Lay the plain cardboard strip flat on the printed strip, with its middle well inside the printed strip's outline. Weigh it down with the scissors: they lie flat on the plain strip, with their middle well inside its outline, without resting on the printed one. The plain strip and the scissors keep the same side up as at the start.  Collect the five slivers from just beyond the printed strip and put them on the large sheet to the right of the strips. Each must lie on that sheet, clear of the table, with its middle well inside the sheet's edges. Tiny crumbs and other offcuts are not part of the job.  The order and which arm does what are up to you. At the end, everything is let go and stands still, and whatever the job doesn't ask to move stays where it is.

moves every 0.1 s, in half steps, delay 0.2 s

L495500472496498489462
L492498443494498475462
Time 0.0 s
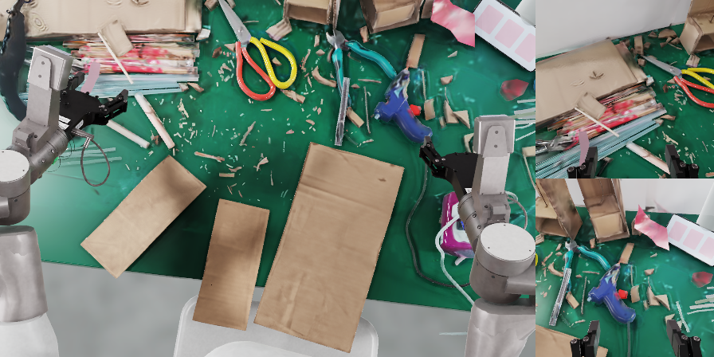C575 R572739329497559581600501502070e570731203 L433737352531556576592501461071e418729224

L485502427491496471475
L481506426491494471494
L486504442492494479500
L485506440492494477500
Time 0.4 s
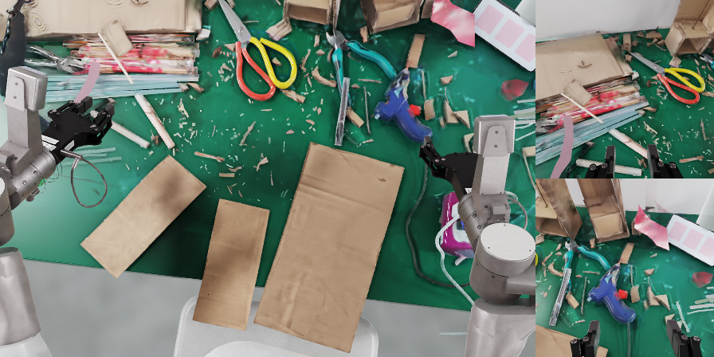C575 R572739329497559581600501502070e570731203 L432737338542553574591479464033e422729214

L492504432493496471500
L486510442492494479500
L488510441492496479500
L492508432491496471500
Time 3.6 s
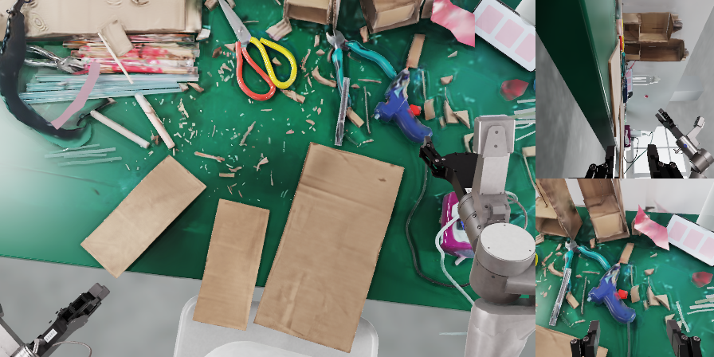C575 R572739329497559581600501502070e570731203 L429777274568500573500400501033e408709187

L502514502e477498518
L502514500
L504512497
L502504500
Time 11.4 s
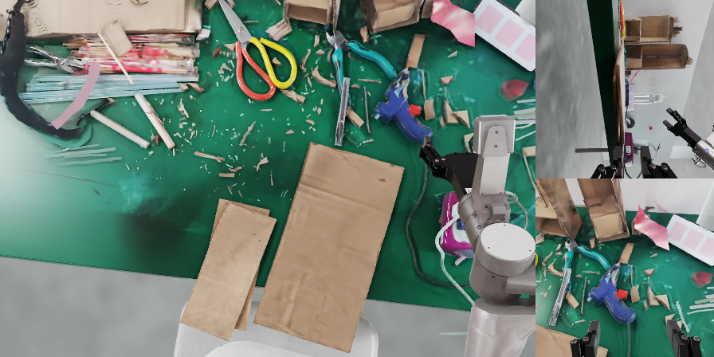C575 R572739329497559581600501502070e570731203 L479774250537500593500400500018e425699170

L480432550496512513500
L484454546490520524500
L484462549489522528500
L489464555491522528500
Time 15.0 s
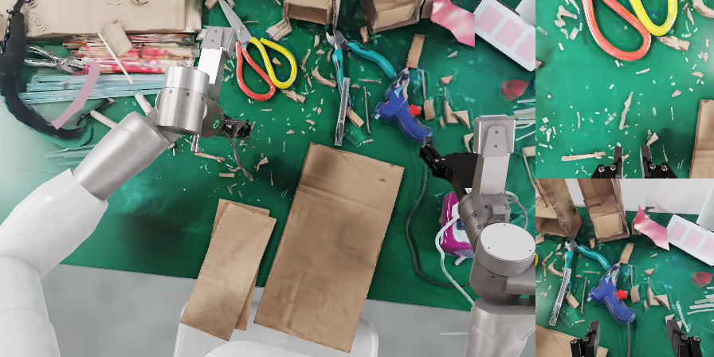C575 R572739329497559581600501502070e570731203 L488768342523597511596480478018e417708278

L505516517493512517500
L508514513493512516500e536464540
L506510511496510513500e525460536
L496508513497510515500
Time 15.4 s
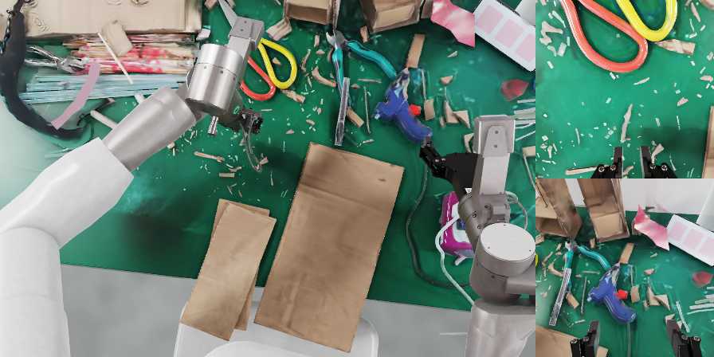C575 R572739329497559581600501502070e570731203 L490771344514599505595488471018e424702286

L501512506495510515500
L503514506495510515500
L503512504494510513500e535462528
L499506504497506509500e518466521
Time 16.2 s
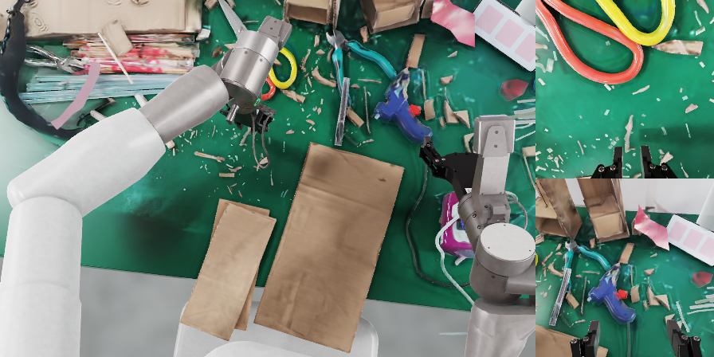C575 R572739329497559581600501502070e570731203 L490774346501600500593499462018e433693294

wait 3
L500514502
L500524502500498500500
L499528496
L499522496e501484508
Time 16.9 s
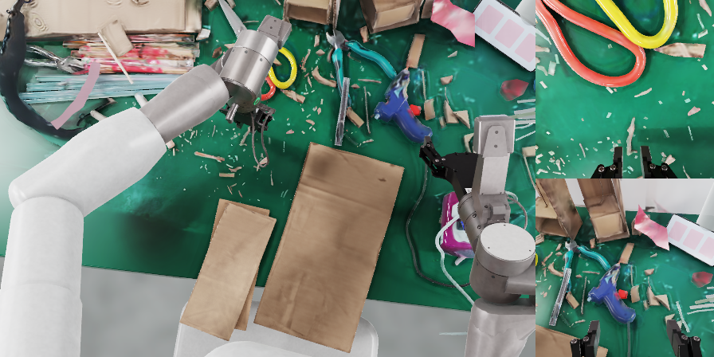C575 R572739329497559581600501502070e570731203 L490776347500600501593500462018e434693294

L501518496e502476512
L491512506
L493514505
L498514500
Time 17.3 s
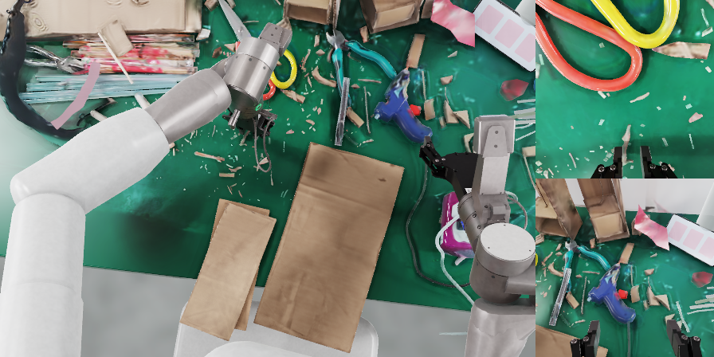C575 R572739329497559581600501502070e570731203 L490780346500600500593500463018e435692294

L501514496
L499512494500498500495e501492504
L499508496500498500495e501488506
L496504501500500502483
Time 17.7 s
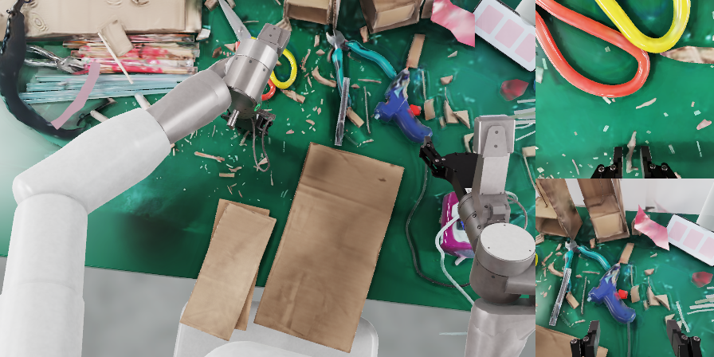C575 R572739329497559581600501502070e570731203 L490782346501600500593499464017e435692295

L498502498500500500485
L500502498500500500490
L500502498500500500490
L500502500500498500490
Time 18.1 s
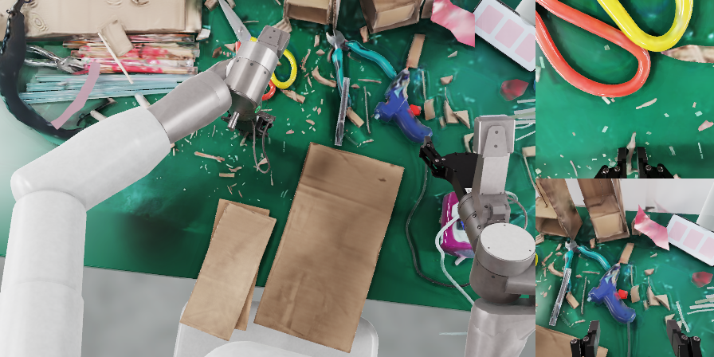C575 R572739329497559581600501502070e570731203 L490782346500600500593500463011e435691295

hold
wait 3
L500502500498500500514
L500502498498500500506
L500502498500500500496
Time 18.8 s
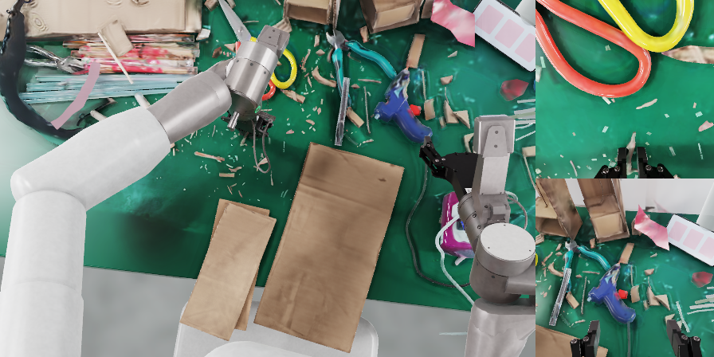C575 R572739329497559581600501502070e570731203 L490782346500600500593500464011e435691295

L501506496500500500494
L499504496500500500487
L498502498500500500489
L498502498500500500490
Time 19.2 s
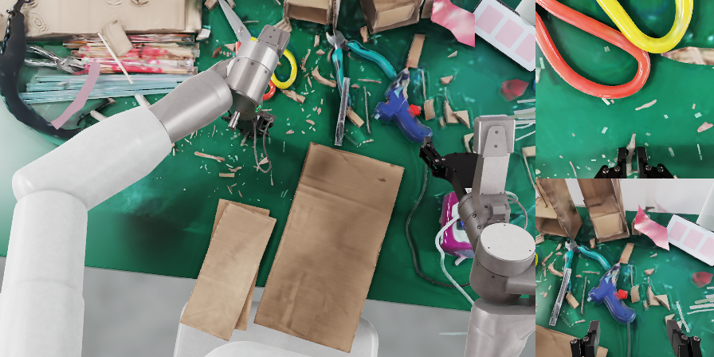C575 R572739329497559581600501502070e570731203 L490782346500600500593500464011e435691295

L498502498500500500490
L498502498500500500490
hold
hold
hold
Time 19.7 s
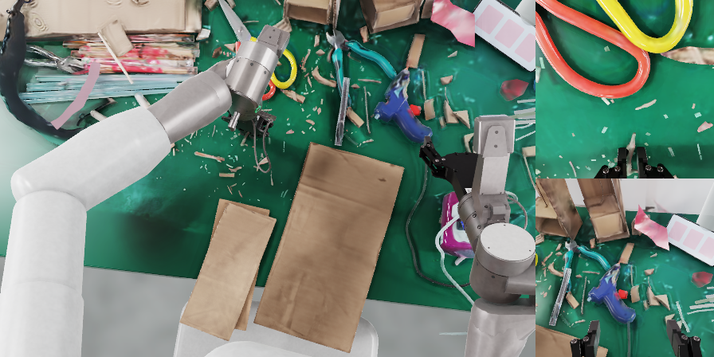C575 R572739329497559581600501502070e570731203 L490782346500600500593500464011e435690295

hold
L498492498
L498482498
L525470490500514500490
L552462483502530500490
L548470485502522498490
L550480483502516498490
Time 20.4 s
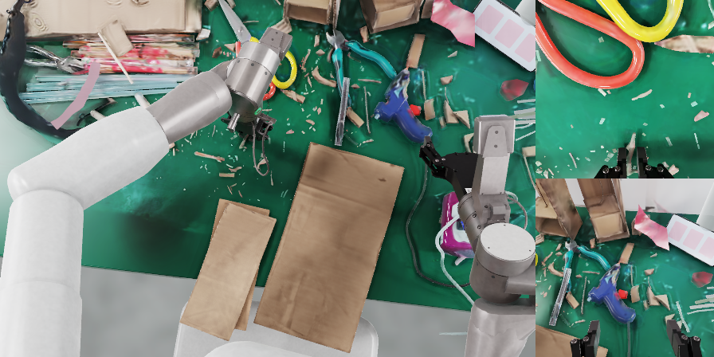C575 R572739329497559581600501502070e570731203 L494779342500600499589500454011e436689296

L555484478502516500490e530478511
L574482469502520500490e541476511
L544484486502512500490
L544488484502510500490
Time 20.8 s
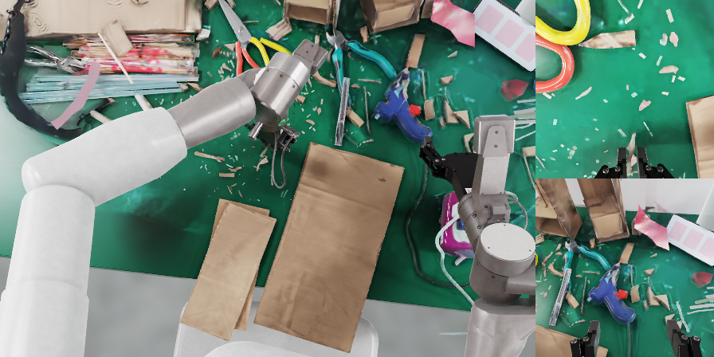C575 R572739329497559581600501502070e570731203 L503777337500600499584500445011e440688297

L555492478502514500490
L573492467502518498490
L548494482502512498490
L538498485500510500490e531488501
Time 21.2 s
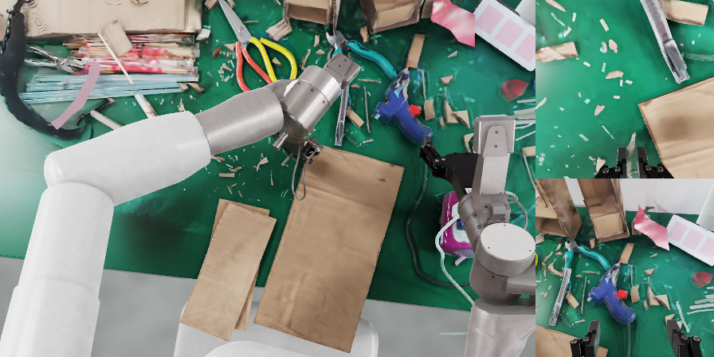C575 R572739329497559581600501502070e570731203 L514776332500600500578500438011e447686297

L536500486500510500490e535488500
L540496485502512500490
L533498490502510500490
L527498491502508500490
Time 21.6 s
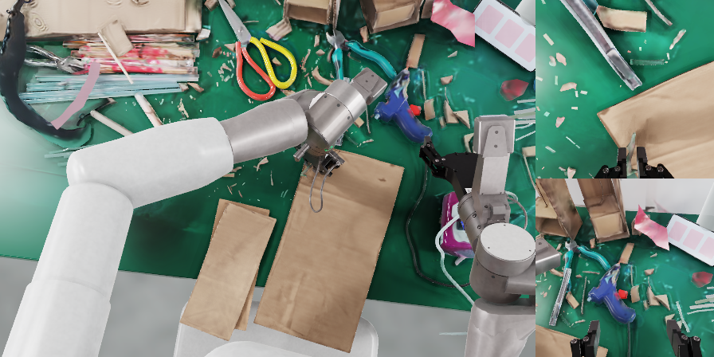C575 R572739329497559581600501502070e570731203 L521777328500600499574500432011e453686296

L517498495
L513500496500504500490
L512502498500506500490e514488502
L515504495500508498490e514486502
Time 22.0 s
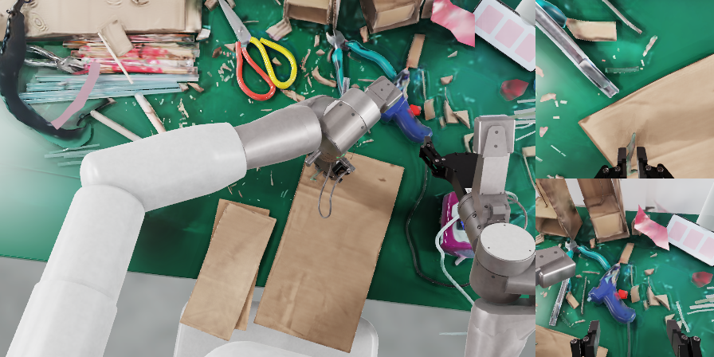C575 R572739329497559581600501502070e570731203 L524778327500600500571500430011e457686296

L513502504504506499490
L513502502502504500490
L514502500500506500490
L508500499500504500514
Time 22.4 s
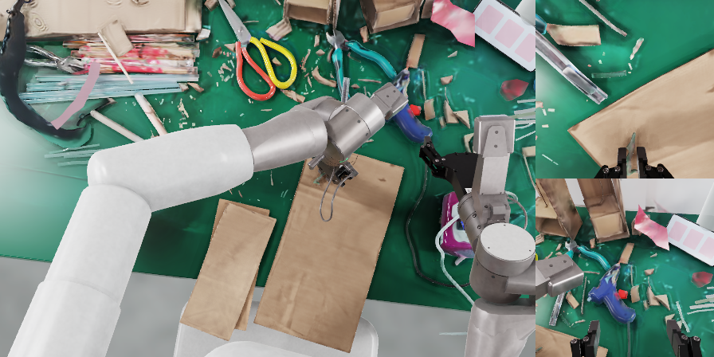C575 R572739329497559581600501502070e570731203 L526780326500600500568500427011e459685295

L506496501502500500509e503488504
L504494501502500500506e501488504
L503492506
L505494505
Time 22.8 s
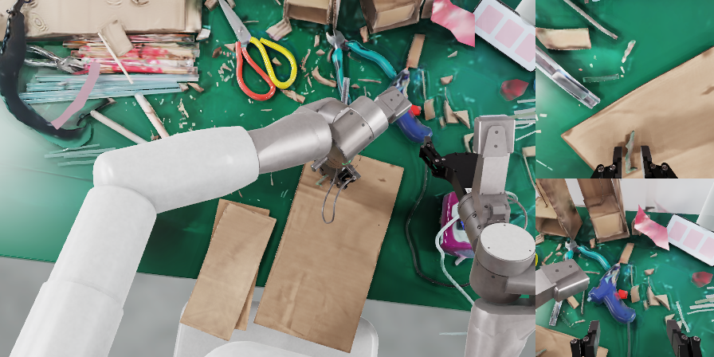C575 R572739329497559581600501502070e570731203 L527780325499600500567500426019e460685295

L505494505
L504494501
L502496502
hold
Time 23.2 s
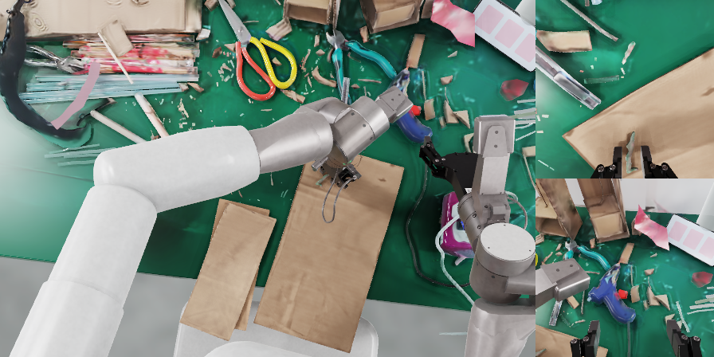C575 R572739329497559581600501502070e570731203 L527780325500600500567500425019e460684295

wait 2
L500488500
L500478500
L473472507
L443474512500502498500
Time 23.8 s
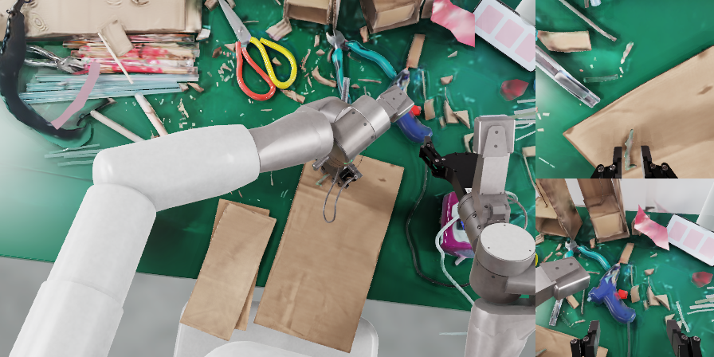C575 R572739329497559581600501502070e570731203 L527777325500600500566500425019e456683297

L426484519
L427494515e435472513
L435498509500502500500e447470511
L435500513
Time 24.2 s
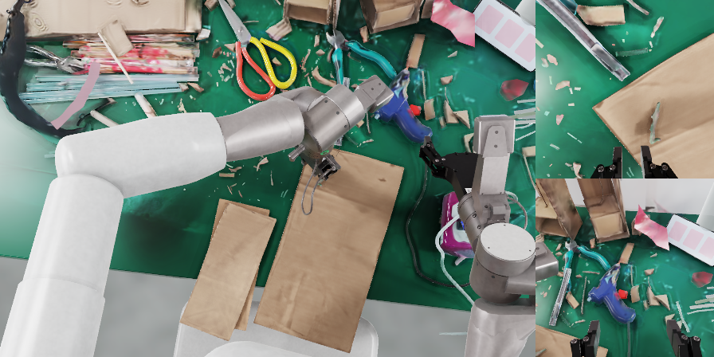C575 R572739329497559581600501502070e570731203 L516774327501600499566498425019e447680299

L445504510
L454504506498502502500
L464504504e483472505
L476504502e493466505
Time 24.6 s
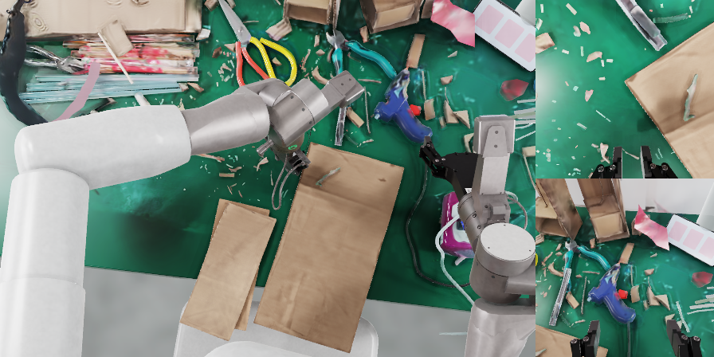C575 R572739329497559581600501502070e570731203 L504774330500600500565500424019e439676300

L477502506
L478504504
L480506503
L482506501e499472504
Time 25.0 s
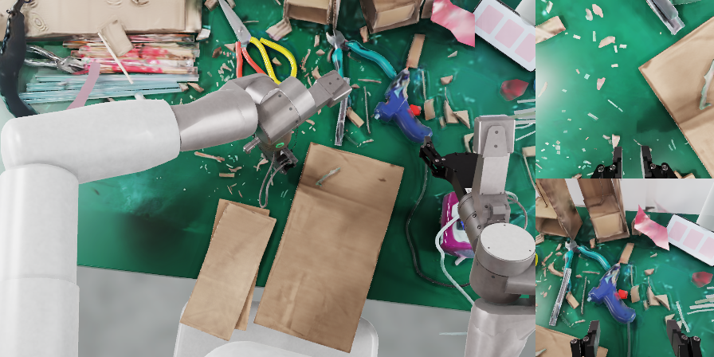C575 R572739329497559581600501502070e570731203 L500775331500600500565500424019e437671301

L484506499e503466506
L479502508502504502500
L485504505
L490504500
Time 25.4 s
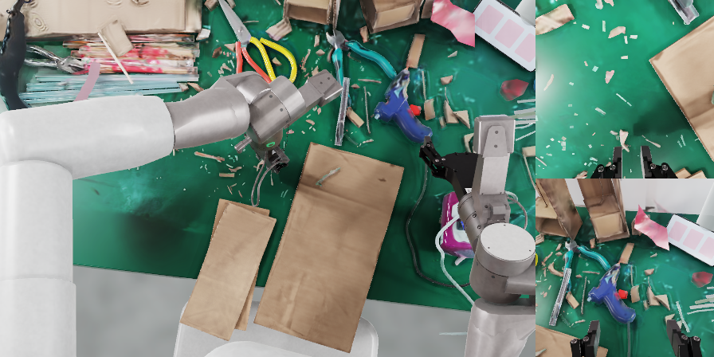C575 R572739329497559581600501502070e570731203 L498776331500600500564500423019e436669301

L496502499e506488501
L498502498e507488503
hold
hold
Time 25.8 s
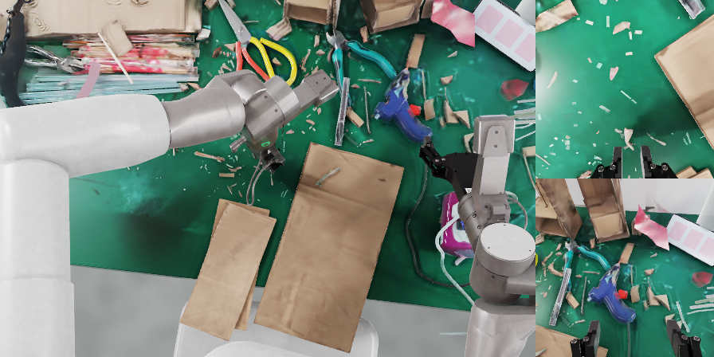C575 R572739329497559581600501502070e570731203 L496776331500600500564500423019e436667301

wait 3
L500514498500502500500
L500522498500504500500
L498524498500506502500
L498520500e518494501
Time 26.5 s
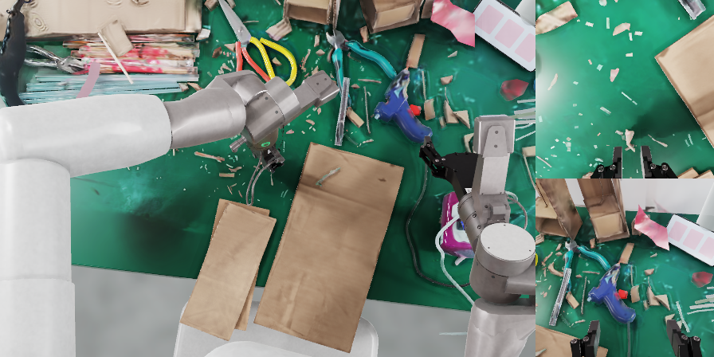C575 R572739329497559581600501502070e570731203 L496778331500600500562500421019e437667301

L500518498e521488502
L495512505
L497510505
L498512502
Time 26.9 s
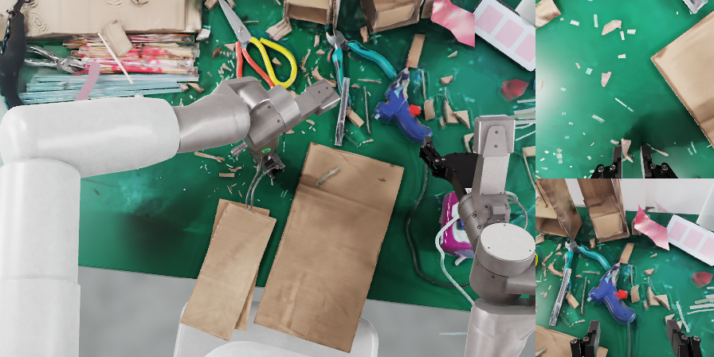C575 R572739329497559581600501502070e570731203 L496781331500600500561500421019e439668301

L498512500498500500493
L498510498498498500493e510496500
L496510501500498500484e508494501
L494508499500500500488
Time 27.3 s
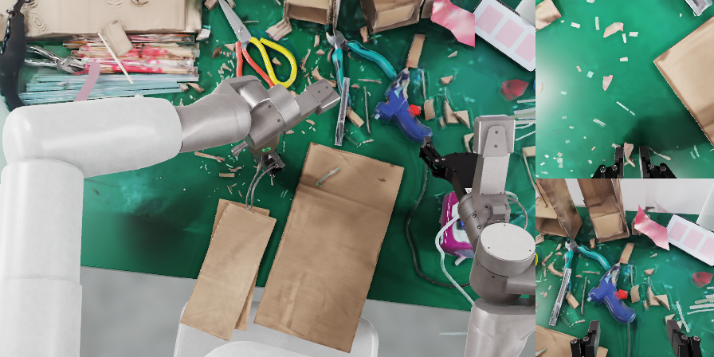C575 R572739329497559581600501502070e570731203 L497782331500600500562499421012e440668301

L494506499500500502493
L494506499500500502493
L494506499500500502493
L494506499
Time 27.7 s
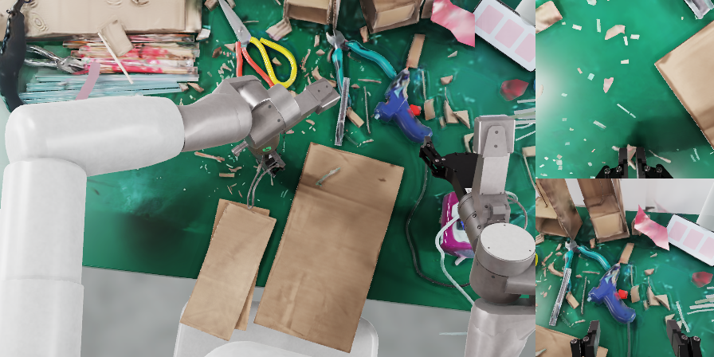C575 R572739329497559581600501502070e570731203 L497782331501600500562499421008e441667301

L494506499
L493506497
L493506497
L494506499
L494506499
L494506499
L494506499
L494506499
L494506499
L494506499
L494506499
L494506499
L494496499
L494486499
L518474485500504500492
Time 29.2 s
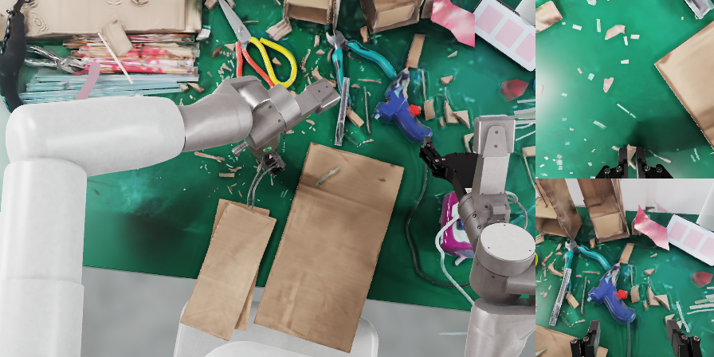C575 R572739329497559581600501502070e570731203 L497782331500600500562500421008e442666301

L542466474500508500492
L542472474500508500492
L546484474
L553490468502504500492
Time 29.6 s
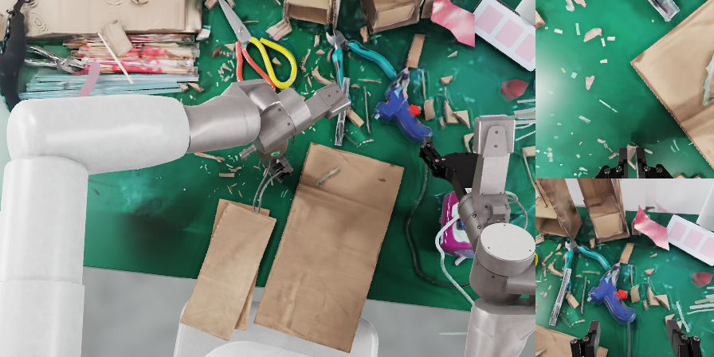C575 R572739329497559581600501502070e570731203 L503777327500600499559500419008e444664301

L566492460500508498492
L542494472
L535500480
L535506480500502500492e520526497
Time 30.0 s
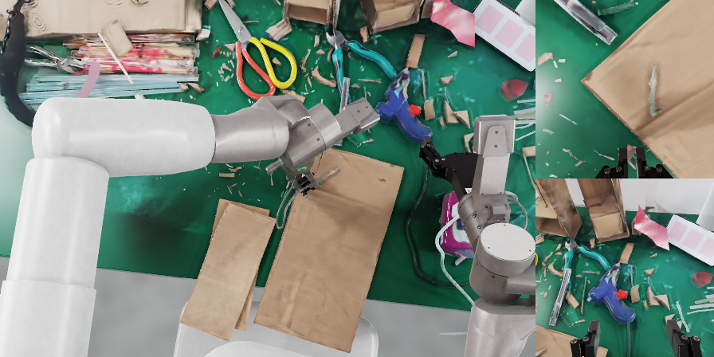C575 R572739329497559581600501502070e570731203 L513776320500600500556500417008e450665301

L538506475e517532495
L531506478500502500492
L526504483
L515502491
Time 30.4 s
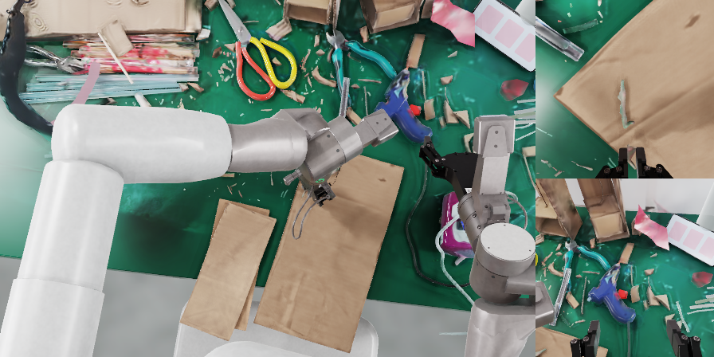C575 R572739329497559581600501502070e570731203 L519777316500600500555500416008e454668300

L510506496500502500492e500522498
L510508496e497526496
L510512490
L509510494498502498492
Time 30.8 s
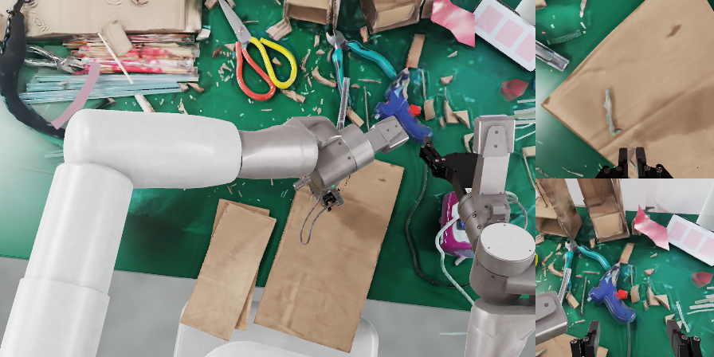C575 R572739329497559581600501502070e570731203 L522778315500600501554501416008e455670300

L509510494
L509510492
L507506495500500500514
L502502500500500500509
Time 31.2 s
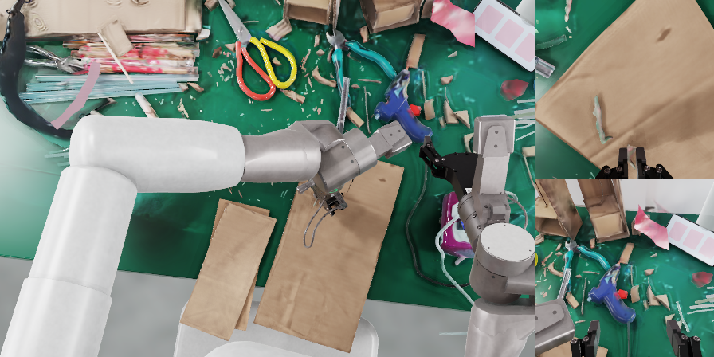C575 R572739329497559581600501502070e570731203 L523780313500600500553499415008e456672299

L500502502500500500506
L498502502
hold
hold
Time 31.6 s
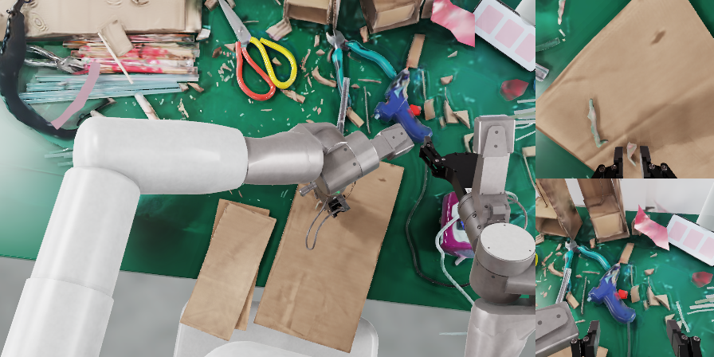C575 R572739329497559581600501502070e570731203 L524780313500600500553500415017e457673299

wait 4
L500488500
L500478500
L475472510502510500500
L447474519502522500500
L452482515500516500500
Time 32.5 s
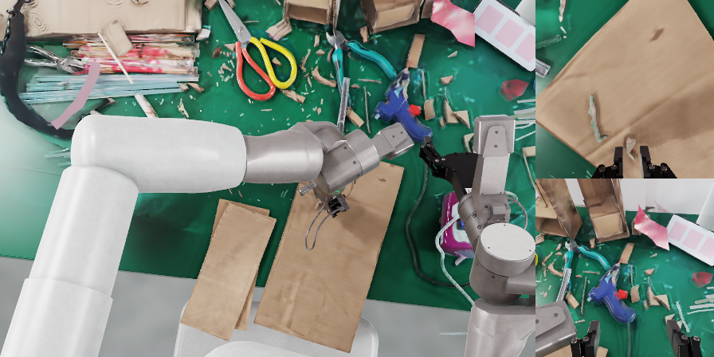C575 R572739329497559581600501502070e570731203 L522777313500600500550500413017e454671300

L453488512500510500504
L444492514500512500500
L428492521500512500500
L426496519500510500500e456458502
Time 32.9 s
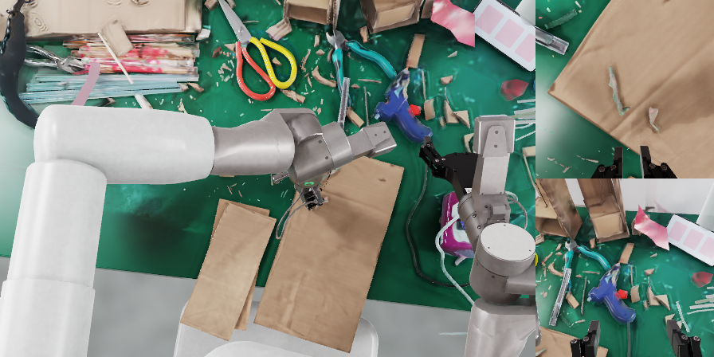C575 R572739329497559581600501502070e570731203 L511775317500600500540500408020e445667301

L426498519500510500500e464450500
L426496527502512502500
L452498516500506502500
L459500511500506502500
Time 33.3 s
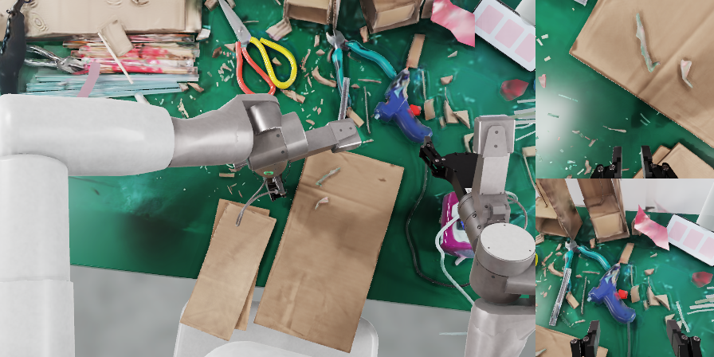C575 R572739329497559581600501502070e570731203 L496775321500600500532500405020e436661301

L457500512500510500500
L450500515500508500500
L462500513
L475500506502504500500
